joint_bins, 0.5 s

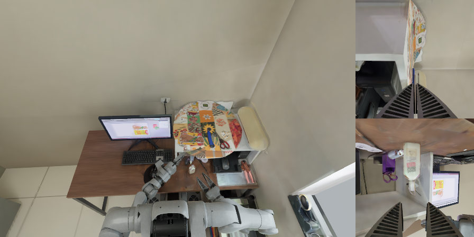R joints -90 -66 -79 -79 -160 -76 36, 329 -210 152, 86 50 -2, -50 86 0, 46. L joints 109 19 20 -119 -97 18 -1, 452 -90 282, 72 -70 -1, 1 -1 100, 2. Camera -126 -26 1398, 63 -3 -77, -5 -100 -1

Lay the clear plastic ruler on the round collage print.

128 128 128 128 128 128 128 101 125 126 131 137 131 127 122 0
